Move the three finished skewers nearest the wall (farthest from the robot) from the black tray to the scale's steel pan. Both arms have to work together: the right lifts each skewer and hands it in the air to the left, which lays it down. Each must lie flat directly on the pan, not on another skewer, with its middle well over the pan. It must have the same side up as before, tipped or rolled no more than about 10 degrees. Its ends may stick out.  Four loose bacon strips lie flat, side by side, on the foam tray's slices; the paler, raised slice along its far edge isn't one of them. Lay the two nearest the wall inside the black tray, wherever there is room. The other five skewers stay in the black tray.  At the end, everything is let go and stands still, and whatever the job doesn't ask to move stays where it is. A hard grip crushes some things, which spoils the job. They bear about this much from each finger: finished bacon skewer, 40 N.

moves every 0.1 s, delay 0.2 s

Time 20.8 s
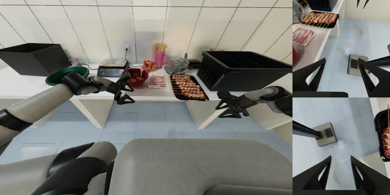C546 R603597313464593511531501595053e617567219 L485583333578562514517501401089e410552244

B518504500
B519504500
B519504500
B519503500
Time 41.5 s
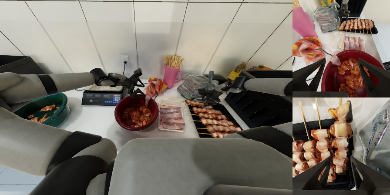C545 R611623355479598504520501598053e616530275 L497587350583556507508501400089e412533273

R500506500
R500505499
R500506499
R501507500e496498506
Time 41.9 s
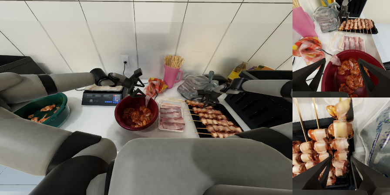C545 R611626355480598503520501598053e616531276 L497587350583556507508501400089e412533273

R500506500e496496507
R502506498
R502508497
R502508497
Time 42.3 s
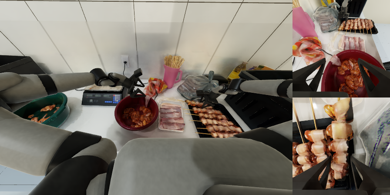C545 R610627356479598504519500598053e615531277 L497587350583556507508501400089e412533273

R501507497
R501507499
R501506499e496497507
R501505498e496496506
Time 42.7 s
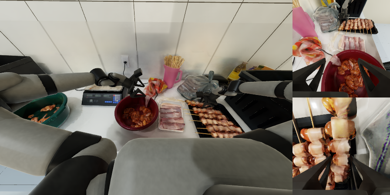C545 R611630356480598504520500598053e614532278 L497587350583556507508501400089e412533273

R501504496
R500500500
R500500500500500500500
hold
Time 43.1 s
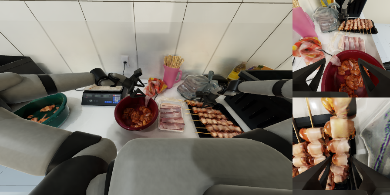C545 R610630357479598504519500598052e613531280 L497587350583556507508501400089e412533273

R500502498
R500501498
R500501496500500500495
R499501496500500500495
R500501496499500500493
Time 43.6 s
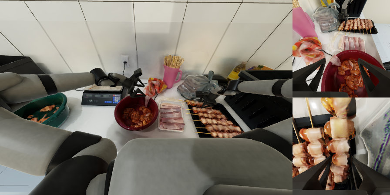C545 R610630357479598504520500598052e613531280 L497587350583556507508501400089e412533273

R501499498
R501500498
R501502498
R501502498
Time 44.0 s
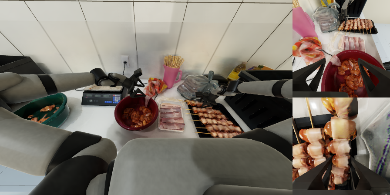C545 R610631356479598504520500598044e613531280 L497587350583556507508501400089e412533273

R500504498
R500504498e497496505
R501503498e497496504
R501501498
R502500498
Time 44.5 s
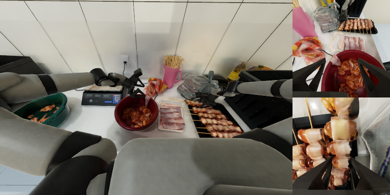C545 R610632356479598505519500598044e613531281 L497587350583556507508501400089e412533273

R502500498
R502500498
R501500498
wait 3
R500499499500500500494
R500499499500500500494
R501499500500500500488
R501499500500500500488
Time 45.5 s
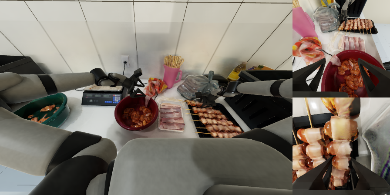C545 R610632356479598504519500598041e613531281 L497587350583556507508501400089e412533273

R500499500500500500488
R500499500500500500504
hold
R499489501 L502500502
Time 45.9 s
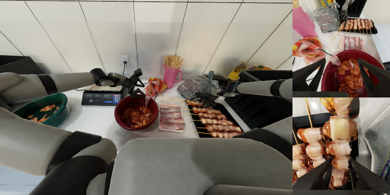C545 R610632356479598504519500598040e613531281 L497587350583556507508501400089e412533273

R499479501 L504500504500501499500
R493465504 L506501506
R487455508 L506500506500501499500e509484513
R468457509502496499500 L508500506500502499500e510482515
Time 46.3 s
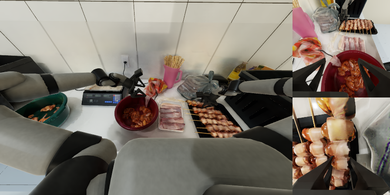C545 R610628355479598502520502598039e613528280 L498587351583555507508501400089e413532274

R453461510503495498500 L507500508
R438471507502494498500 L509498509502502500500
R436473510502495498500 L509499509
R436476508502495498500 L509501508500501499500e512488515
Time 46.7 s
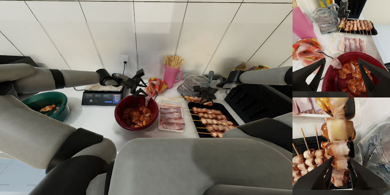C545 R597615355481598501517502598039e611518279 L501588353584554505506500400089e417528280

R438480506501495497500e481487515 L508501508500501499500e514487515
R437481505501495497500e478489517 L506502508500501500500
R437482504501495498500 L507498509
R440487500500495498500 L506499507500502499500
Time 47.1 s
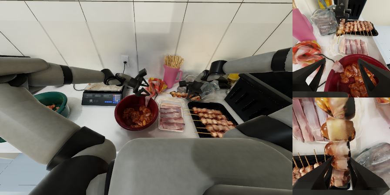C545 R571606358483599502512500599039e603511285 L504589356585553503504500400089e421525285

R441486502500495497500 L507501504e512492511
R449487503500495497500 L506501503500502499500e512490511
R457487506501496498500e482505514 L504501503
R468490504501496498500e491510510 L504497505501502499500
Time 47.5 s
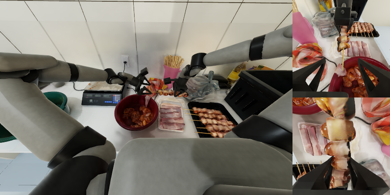C545 R547600358487599499505502600039e592507292 L507590359586551502502500400089e424524288

R475494502500496499500 L503497505
R488497502 L502499502e506495505
R493496502 L502499498e505495503
R495496501
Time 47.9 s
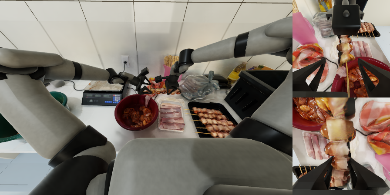C545 R537597359489599499501501600039e587508296 L508590361586550502502501400089e426523291

R496496502 L500497500
R496496502 L500498500
R496495502
R497496502
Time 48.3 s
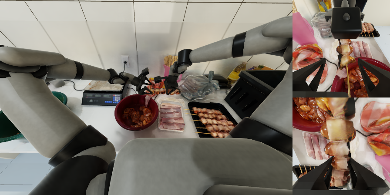C545 R536598359490600498500502600039e585508296 L509590360587550501501501400089e427523291

R498497501
R499498501
hold
hold
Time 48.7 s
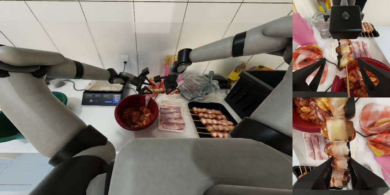C545 R535597359490599499499501600039e585508296 L509590360587550501500501400089e428522291

hold
L505503498500500500494
L510507497500499500494
L515511496500499500488
Re508510500 L519514493500499499491
Re509513500 L518512492500499499495
L513509494
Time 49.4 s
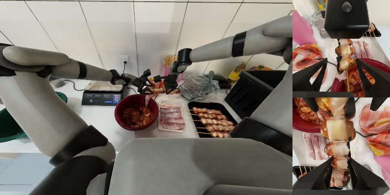C545 R534597359490599499499501600039e586509296 L512593360586551502501501400077e429523293

R503499500 L508505497499499500494
R501497501 L505502498499499500494e504497503
R500497501 L503501498500500500488
R500498500 L502500498500500500488
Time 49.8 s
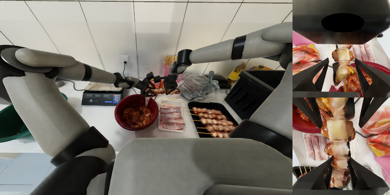C545 R534598359489599499500501600039e587511297 L516596358586550502502501400070e431524295

R499498500 L500500500500500500488
R498499499 L500501500500499500488
L500500500500499500488
L500500500500500500488
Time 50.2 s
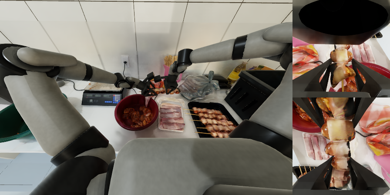C545 R535597359490599499500501600039e588511297 L517596358587550502502501400055e431523295

L500500499500500500488
L500499499500500500494
L500499499500500500494
R500498500500500500534 L500500499500500500494
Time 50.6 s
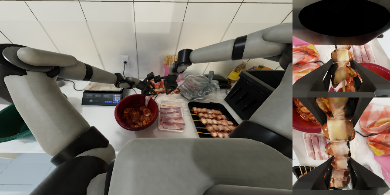C545 R535597359490599499500501600039e588512297 L516596358587550503503501400046e431523295

R500498500501500500534 L500499499500500500504
R501500500500500499522
R502501499500500499504 L500498502
R502501500
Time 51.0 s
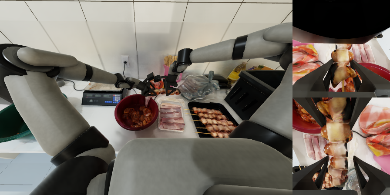C545 R534597359489599499500501600070e588512296 L517596358587550502502500400045e431523295

L500498501
hold
R514499500500500500519 L489497501
R527499500500500500519 L477496500
R544498498499502500510 L463493499
